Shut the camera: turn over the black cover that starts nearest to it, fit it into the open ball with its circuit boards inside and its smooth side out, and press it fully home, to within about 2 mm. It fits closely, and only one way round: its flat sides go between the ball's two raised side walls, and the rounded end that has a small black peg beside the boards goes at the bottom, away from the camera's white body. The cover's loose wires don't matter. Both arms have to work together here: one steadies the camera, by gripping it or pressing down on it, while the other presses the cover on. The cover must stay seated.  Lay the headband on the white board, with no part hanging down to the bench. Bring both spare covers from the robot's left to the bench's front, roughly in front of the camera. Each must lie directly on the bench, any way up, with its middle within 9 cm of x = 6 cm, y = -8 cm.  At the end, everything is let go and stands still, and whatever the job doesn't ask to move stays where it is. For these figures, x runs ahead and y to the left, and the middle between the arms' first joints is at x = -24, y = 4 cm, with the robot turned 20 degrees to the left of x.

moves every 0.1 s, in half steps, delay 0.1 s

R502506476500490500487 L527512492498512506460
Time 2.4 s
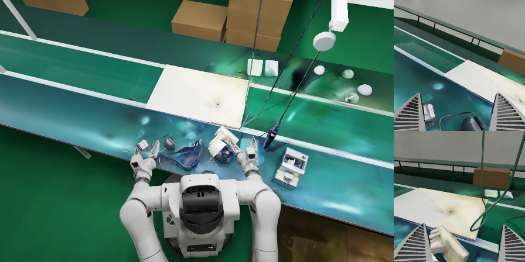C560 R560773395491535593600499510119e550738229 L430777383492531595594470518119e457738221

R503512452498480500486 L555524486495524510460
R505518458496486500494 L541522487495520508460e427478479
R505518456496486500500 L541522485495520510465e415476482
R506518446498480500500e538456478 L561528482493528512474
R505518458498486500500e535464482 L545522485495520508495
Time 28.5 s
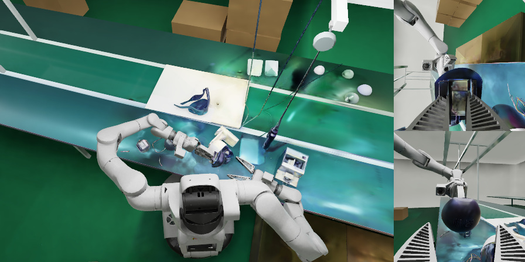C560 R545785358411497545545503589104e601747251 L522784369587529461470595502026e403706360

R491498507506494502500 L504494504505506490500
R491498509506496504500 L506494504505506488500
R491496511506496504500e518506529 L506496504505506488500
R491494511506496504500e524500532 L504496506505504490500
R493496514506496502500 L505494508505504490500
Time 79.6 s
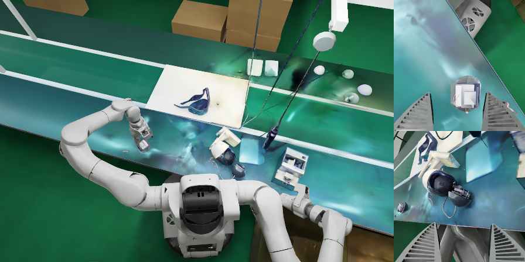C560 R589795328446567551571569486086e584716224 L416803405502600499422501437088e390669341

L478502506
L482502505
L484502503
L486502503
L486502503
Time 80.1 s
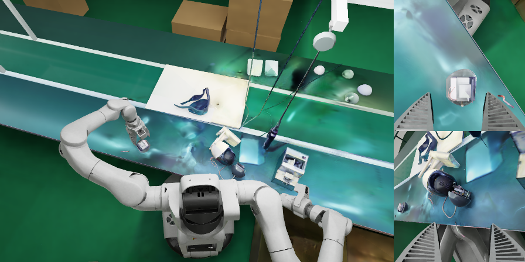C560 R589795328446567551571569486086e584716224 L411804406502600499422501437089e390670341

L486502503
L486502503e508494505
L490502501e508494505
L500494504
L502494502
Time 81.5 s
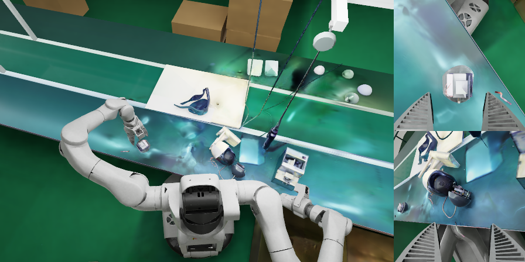C560 R589795328446567551571569486086e584716224 L408805407502600499422501438087e391670342

L494560496498502502489
L494536498500500502493
L496530500
L498532500
L496532500
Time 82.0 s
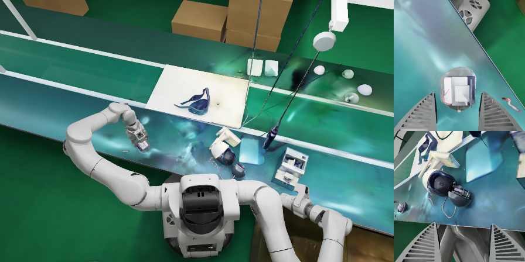C560 R589795328446567551571569486086e584716224 L408815407502600499421501438075e392674346

L496526502
L496522502
L496518502
L496516504
L498514504
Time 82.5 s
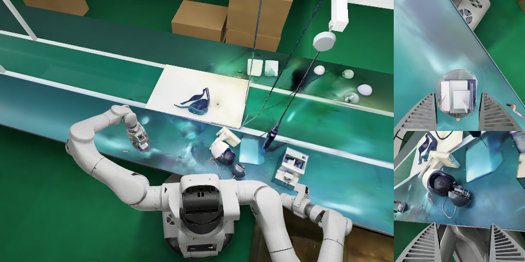C560 R589795328446567551571569486086e584716224 L408820407502600499421501438075e393677348

L496514504
L496514504
L496510502
L498506502
L498504504
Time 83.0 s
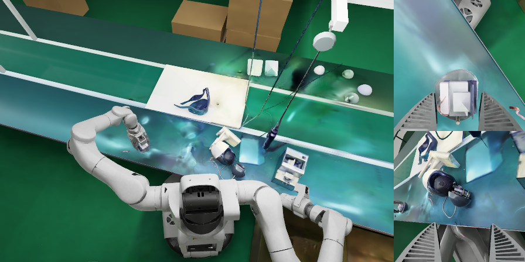C560 R589795328446567551571569486086e584716224 L408822407502600499421501438075e393678349

L498502502
L498502504
L498502504
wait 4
L500500500500500500493
L500500500500500500493
L500500500500500500486
L500500500500500500486
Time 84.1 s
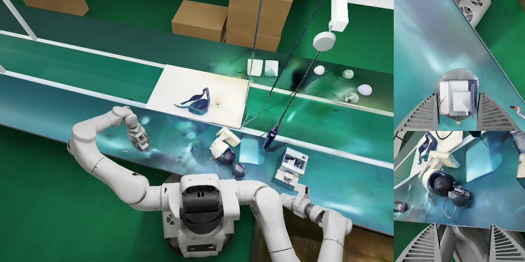C560 R589795328446567551571569486086e584716224 L408823407502600499421501438065e393678349

L500500500500500500486
L500500500500500500486
L500500500500500500486
L500500500500500500486
L500500500500500500486
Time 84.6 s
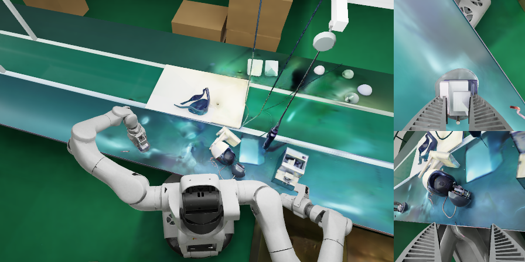C560 R589795328446567551571569486086e584716224 L408823407502600499421501438035e393678349

L500500500500500500486
L500500500500500500486
L500500500500500500493
L500500500500500500493
L500500500500500500493
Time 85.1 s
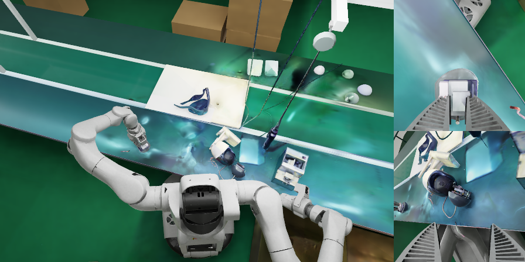C560 R589795328446567551571569486086e584716224 L408823407502600499421501438025e393678348

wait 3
L504454498
L510408497500496500490
L539424489500488498490
L559464480500482498490
L566484470500478500490
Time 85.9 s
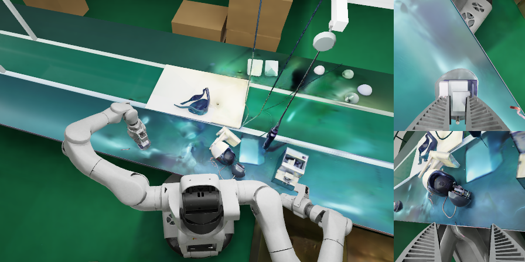C560 R589795328446567551571569486086e584716224 L413811405502600499425501434025e391672344

L541490481500486500490e493498489
L541494481500486500490e496500496
L558498472498480500490
L570496467498478500490
L544498477498488500490
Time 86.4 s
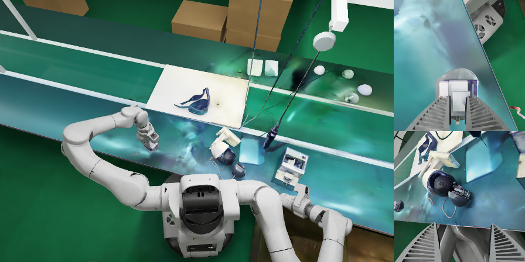C560 R589795328446567551571569486086e584716224 L426809400502600500437501422025e391670343

L544500477498488500490
L562496472500482500490
L570496467500478500490
L544500475498486500490
L542502475498488500490
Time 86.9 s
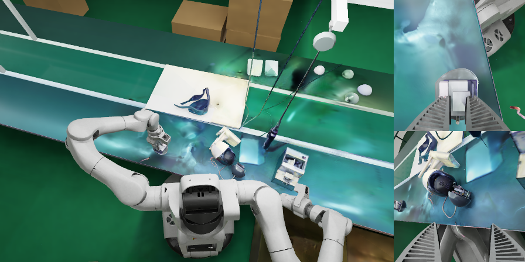C560 R589795328446567551571569486086e584716224 L440808395502600501449502414025e395668347

L560498470498482500490
L567500462498480500490
L540504471498486502490e511516519
L540504471496486502490e513522521
L554502466496482500490
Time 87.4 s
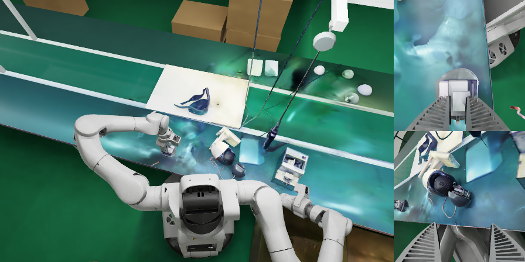C560 R589795328446567551571569486086e584716224 L453806390502600501462502407025e400670352

L565504460496480500490
L538506469498486502490
L538506469498488502490
L556500466498482500490
L563504460496480502490
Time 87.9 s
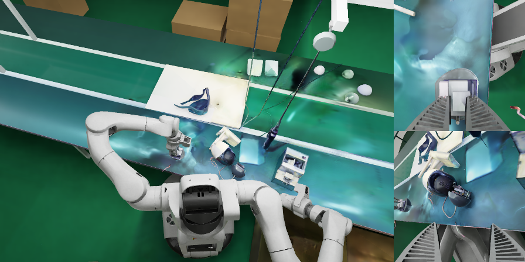C560 R589795328446567551571569486086e584716224 L467805385503600502478503403025e406675359

L535510464494488502490
L536510466496488502490e538520525
L556500468498480502490e564494528
L566498470498480502490
L547496483500486500490
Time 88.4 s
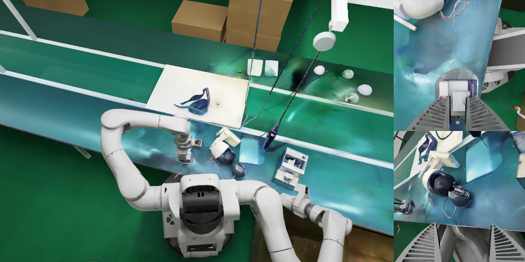C560 R589795328446567551571569486086e584716224 L480806377502600500493501400025e417680366

L549496485500486500490e559474512
L558498474500482502490e578460509
L575490483504480498490
L551492491502488498490
L549494489500486500490e567454491
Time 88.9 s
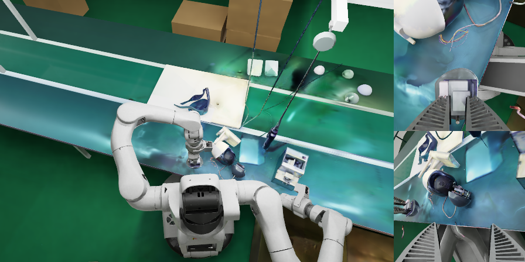C560 R589795328446567551571569486086e584716224 L494805371502600501508501400025e434674369

L560494476500480500490e583448488
L577488485504480498490
L549494491502488498490
L547496487502486500490
L558496478500480500490
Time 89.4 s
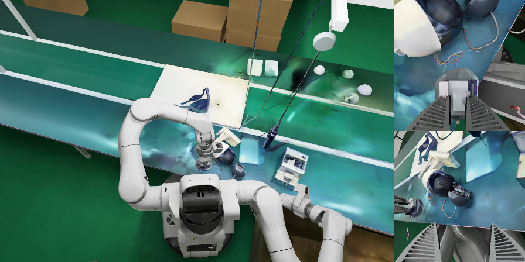C560 R589795328446567551571569486086e584716224 L507804366502600501522500403025e449667367

L572494477502478500490
L547496487502486500490
L547498487502486500490
L559498480500480500490
L570498477500478498490
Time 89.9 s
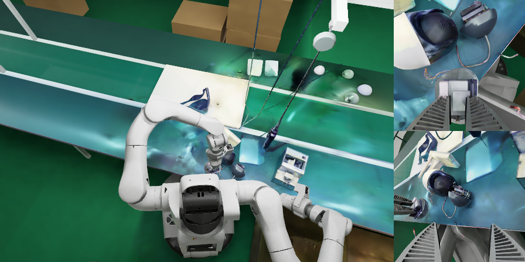C560 R589795328446567551571569486086e584716224 L521803360501600501538501407025e462665363

L545498487502486500490
L533524490502490500490
L535550488500488500490
L535558484498488500490
L523534488498492500490e513538509
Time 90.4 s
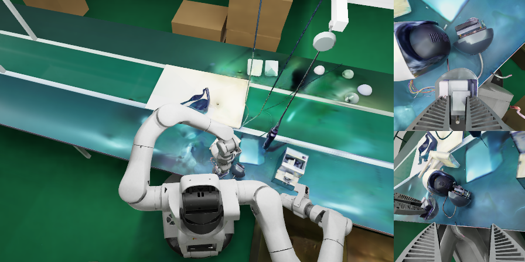C560 R589795328446567551571569486086e584716224 L532808357501600502548501413025e473669361

L509530493e499536514
L503536492
L500538498
L502530498
L502524498
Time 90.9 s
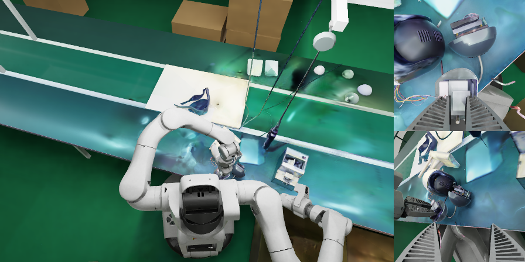C560 R589795328446567551571569486086e584716224 L534817356501600502550501414025e475677363

L502520498e495524510
L502516500e493522510
L502514498
L500512500
L498514502
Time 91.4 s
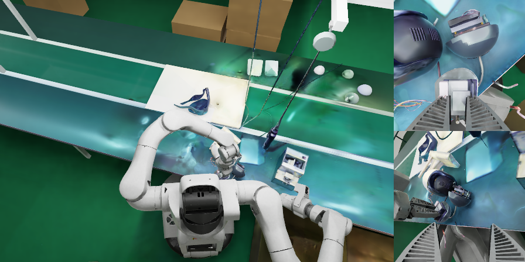C560 R589795328446567551571569486086e584716224 L534821355501600501551501414025e475682364

L500514500
L500510498
L502504500
L502504500
L500504500
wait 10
L502504500500500498540
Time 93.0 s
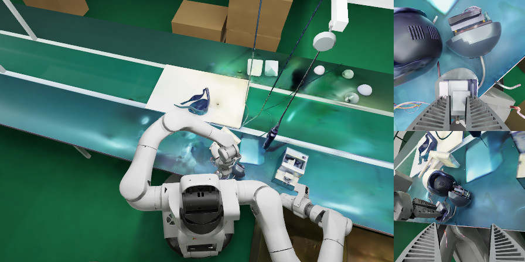C560 R589795328446567551571569486086e584716224 L534822355501600501550501414025e475683364

L502504500500500498540
L498502500500498500536
L500502500500500500515
L500500498500500500507
hold
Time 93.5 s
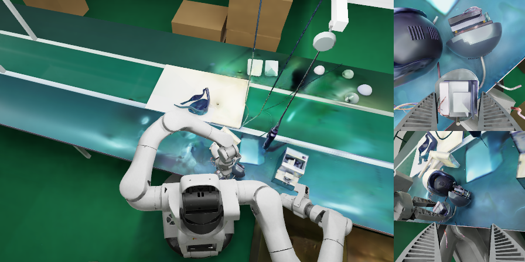C560 R589795328446567551571569486086e584716224 L534823356501600502550501414073e475682364

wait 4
L500466500
L500434500
L498418506
L495416508
L497416508
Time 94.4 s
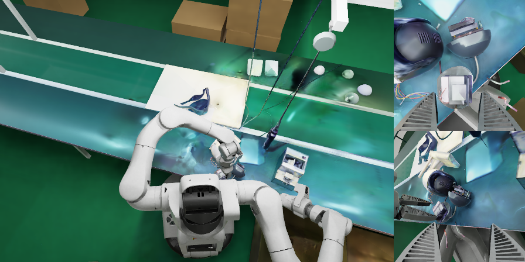C560 R589795328446567551571569486086e584716224 L534811355502600501551500414073e473675363

L497416508
L496450506e497452480
L496484506e503474486
L498496504
hold
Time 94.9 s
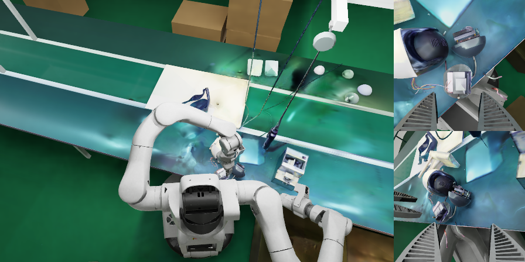C560 R589795328446567551571569486086e584716224 L534798356501600502550501414073e471665360

hold
hold
hold
hold
hold
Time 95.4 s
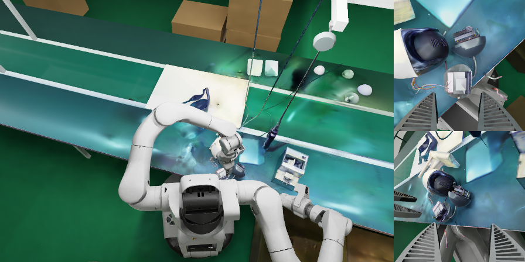C560 R589795328446567551571569486086e584716224 L534798356501600502550501414073e471664360

hold
hold
hold
hold
hold
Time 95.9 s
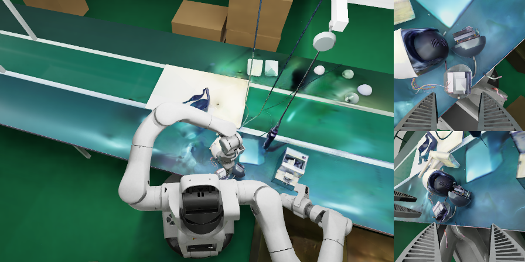C560 R589795328446567551571569486086e584716224 L534798356501600502550501414073e471664360

hold
hold
hold
hold
hold
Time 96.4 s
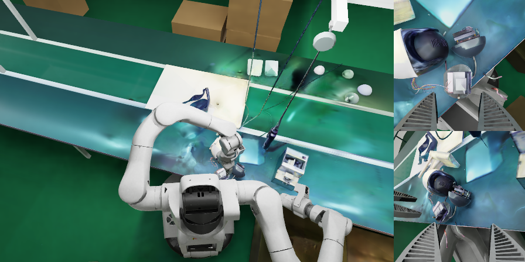C560 R589795328446567551571569486086e584716224 L534798356501600502550501414073e471664360

done
